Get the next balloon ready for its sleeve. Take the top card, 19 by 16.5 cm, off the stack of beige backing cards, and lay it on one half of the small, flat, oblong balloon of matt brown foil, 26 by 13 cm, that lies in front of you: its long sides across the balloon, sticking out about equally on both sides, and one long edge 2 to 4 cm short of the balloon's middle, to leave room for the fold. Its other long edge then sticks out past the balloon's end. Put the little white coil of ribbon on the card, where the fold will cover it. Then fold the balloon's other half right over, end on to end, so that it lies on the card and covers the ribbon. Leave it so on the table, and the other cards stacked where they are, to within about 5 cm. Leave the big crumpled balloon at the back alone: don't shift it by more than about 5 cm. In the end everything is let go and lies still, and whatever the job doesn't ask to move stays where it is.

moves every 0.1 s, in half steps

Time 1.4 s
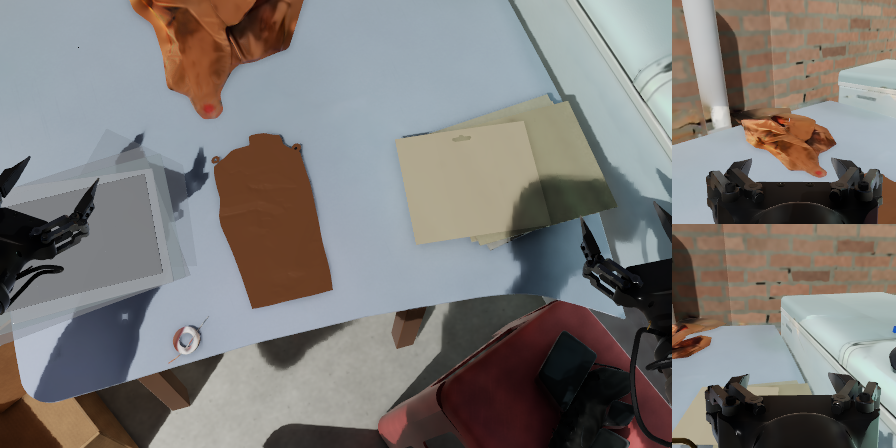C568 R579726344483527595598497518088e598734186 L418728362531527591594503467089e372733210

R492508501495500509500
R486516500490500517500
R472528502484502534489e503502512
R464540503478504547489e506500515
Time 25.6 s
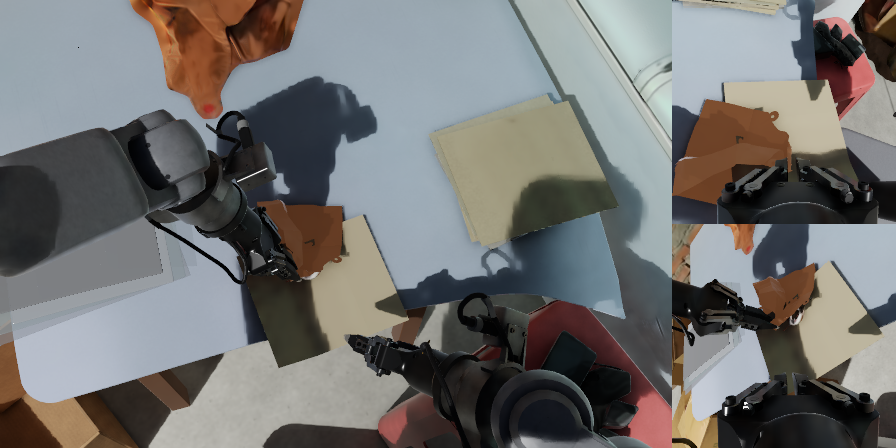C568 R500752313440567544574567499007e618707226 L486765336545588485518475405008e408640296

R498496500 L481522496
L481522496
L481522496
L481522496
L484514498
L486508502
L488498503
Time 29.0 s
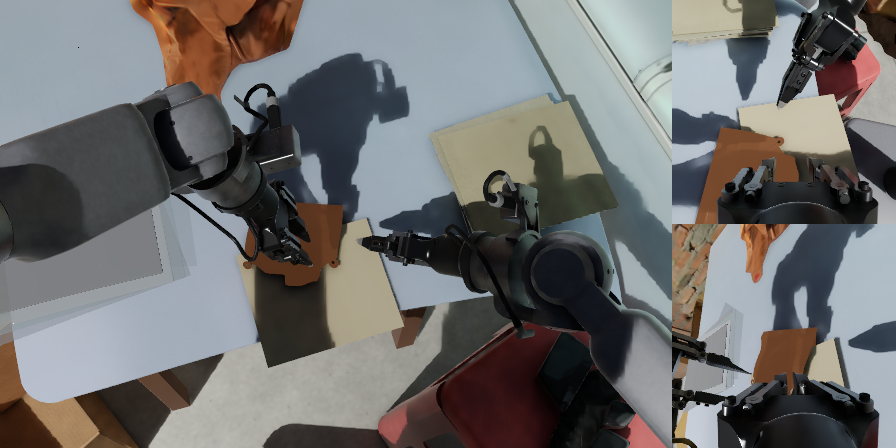C568 R504759348428560535568572516007e610710247 L490756341539591490508486401034e416631294

R470542580 L502500500
R464542579e451500577
R467542559e461492561
R475542543
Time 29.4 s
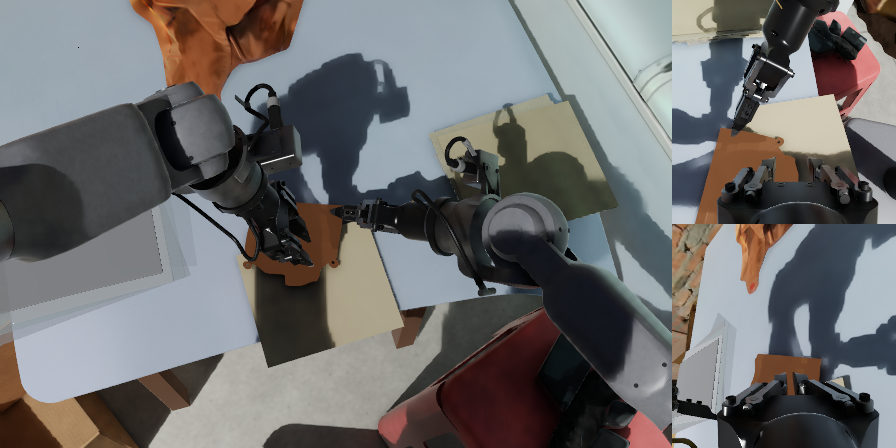C568 R496767361428560535567572516007e601710260 L490756341539592490508486401034e416631294

R485540522 Le490508501
R489534509 Le488508502
R498530502e500476516
R500526500e504466518
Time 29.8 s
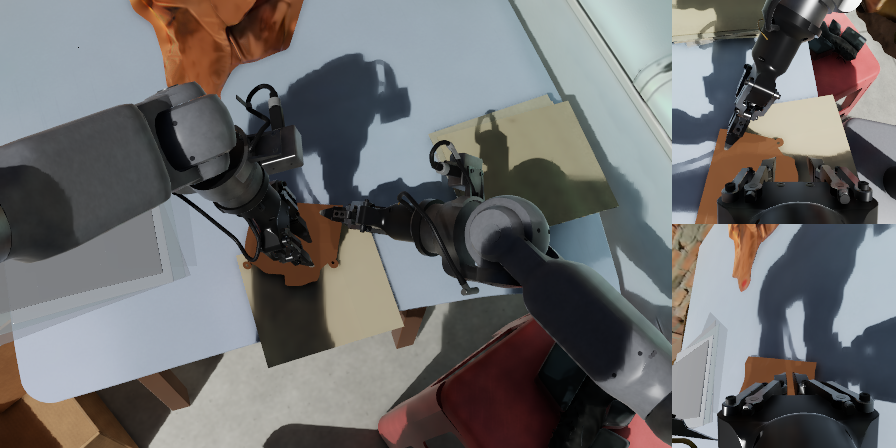C568 R492772363428560535567572516007e599710264 L490756341539592490507486401034e415632294

R508512503
R510508503
R508508501
R508508501
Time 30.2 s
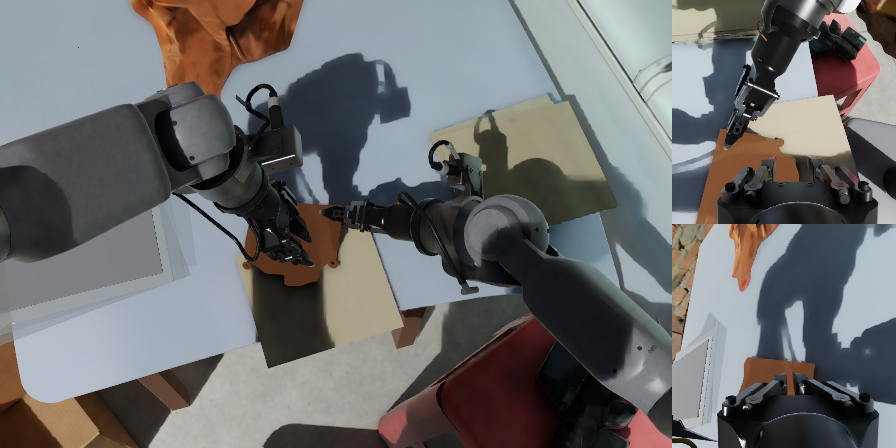C568 R492773363428560535567572516007e599708265 L490756341539592490507486401034e415632294

R508508501
R508506499
R506506499
R504506499
R502504498
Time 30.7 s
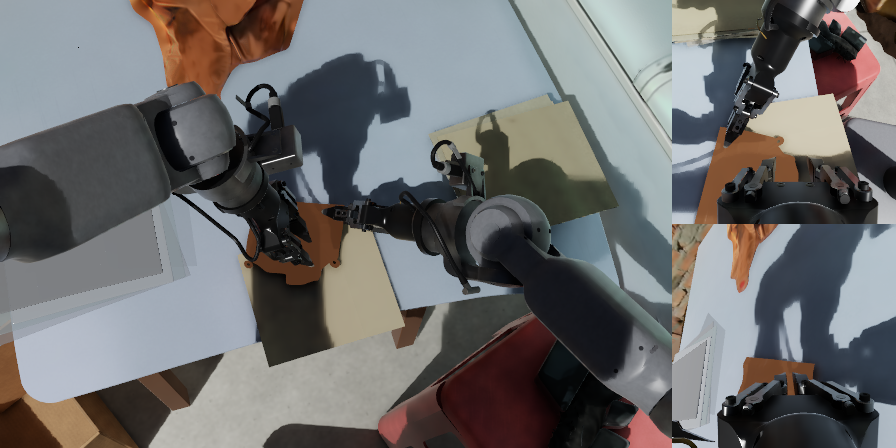C568 R493773363428560535568572516007e599707264 L490756341539592490507486401034e415632295

R502504498
R502504500
R505488495 L499502504502510502500
R509472493 L497506508504518501500
R516456480499502506500 L498510516509534505508
R514440470502506514500e542462468 L495514521513546508508
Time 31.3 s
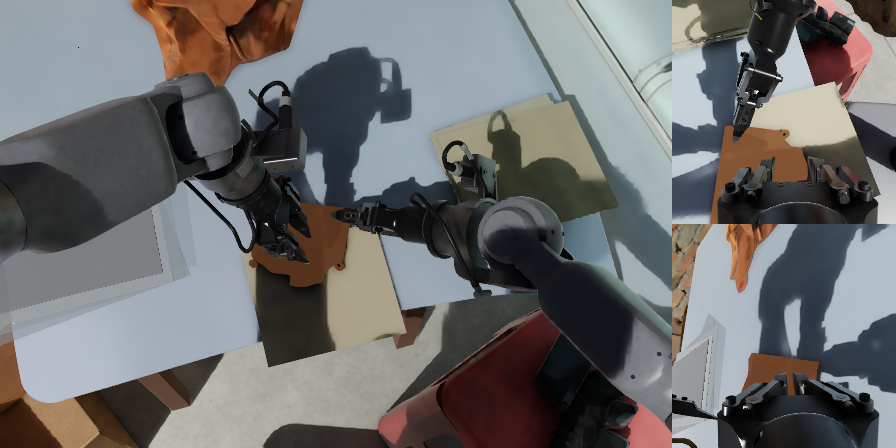C568 R497769361428559536567573513007e604705260 L489757344535593488489491401038e418633296

R529458440502516528500e563474423 L497514527515552508512e531520518
R535478407499524540500 L493516527515552508508e525526519
R542502386494528547507 L498516529513552506511
R536490387496526549507 L499514526513554506507
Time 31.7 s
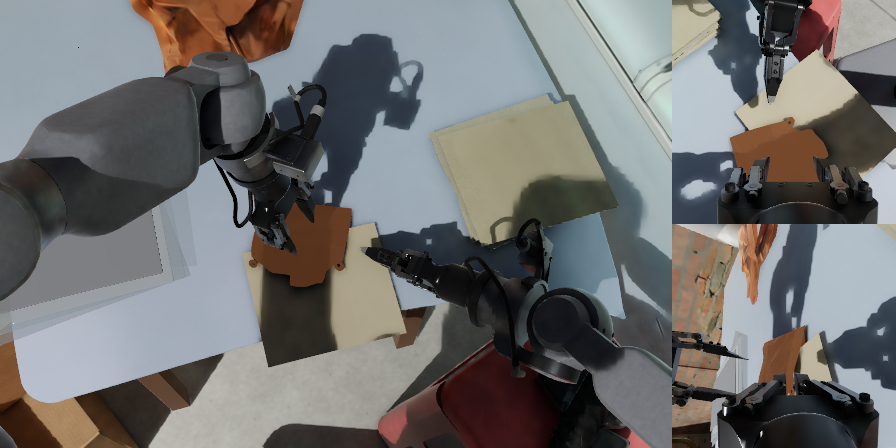C568 R507766344423539550546589502011e616703240 L488760349525596487452500412051e424637299

R539488390498528549510 L498514529515552508510
R541490392498528549506 L493516527515552508507e516526514
R539500394498526545509 L495516525513554508511e508530513
R540502404497526543506e509500430 L501514524513552506507
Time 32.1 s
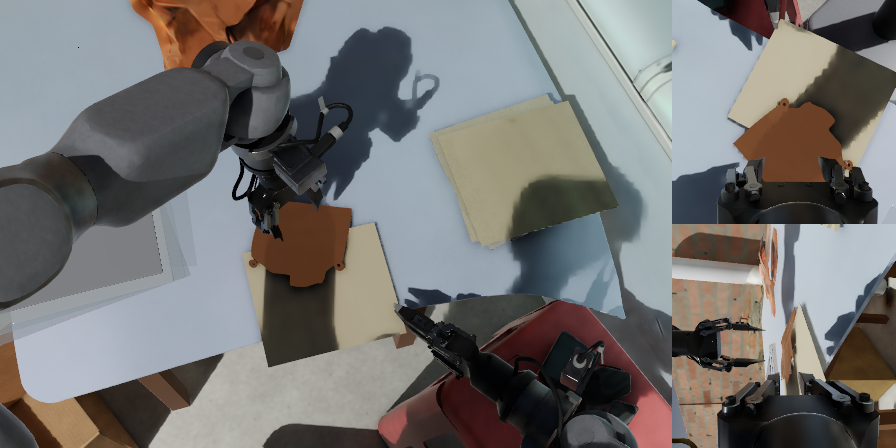C568 R516765326425516564518598496020e621700222 L486763355515598489425504434061e428641302

R522522437502516530500e495528460 L501514526515552508511
R512542468508508517500 L499514524515554508507
R505540495513504510500 L493516525513554508511e497526510
R504542501511502505500 L493516525513552508507e485532512
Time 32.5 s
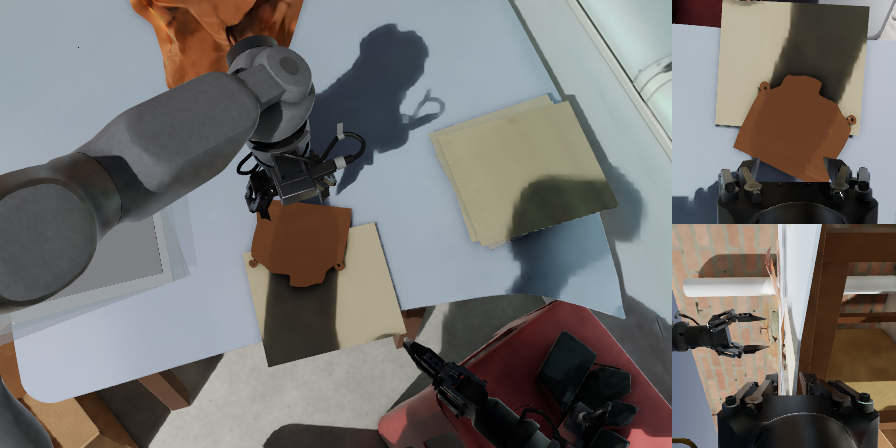C568 R520773316428502570502600500023e619708218 L484766362504600498403504474074e432644303

R501522506506502501500 L501516522513550504510
R501502506 L503514522513552506507
R499490504 L500522514509540507507e491528509
R499490504 L501534506505526505500e483540512
